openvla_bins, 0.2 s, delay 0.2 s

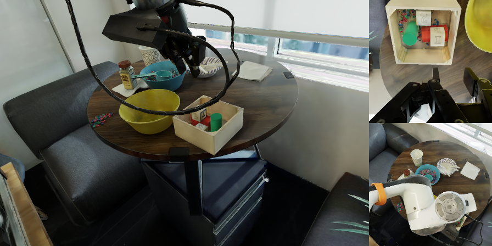R 10 -124 502, 33 57 75, -75 -33 58, 39. Camera 386, -12 -79 -61

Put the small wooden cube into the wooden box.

done
